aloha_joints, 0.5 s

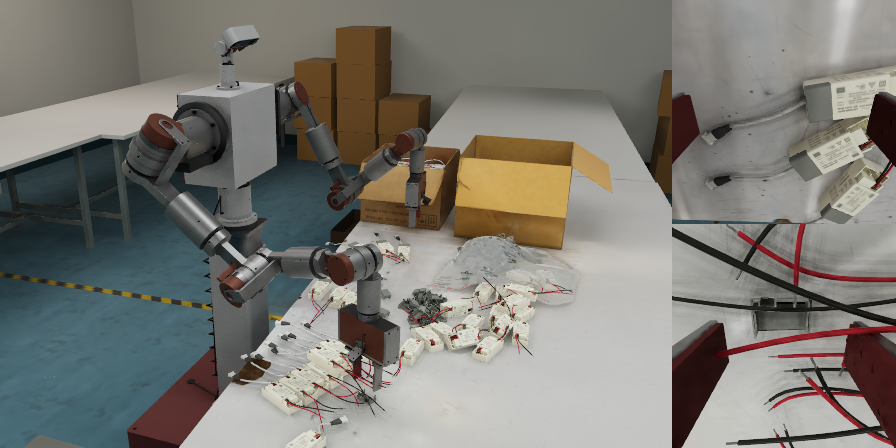R joints 144 -86 -62 -57 -21 107 91, 584 -479 54, 0 -1 -100, -88 47 0, 57. L joints -116 -86 104 -107 -10 132 -20, 473 441 119, -1 3 -100, 4 -100 -3, 84. Camera 944 -1676 885, -32 88 -34, 94 34 0
[-2.020, -1.504, 1.816, -1.867, -0.182, 2.296, -0.355, 1.00, 2.505, -1.493, -1.088, -0.995, -0.361, 1.865, 1.597, 0.67]

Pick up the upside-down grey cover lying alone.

[-2.020, -1.504, 1.816, -1.867, -0.182, 2.296, -0.355, 1.00, 2.479, -1.487, -1.084, -0.935, -0.344, 1.785, 1.587, 0.65]
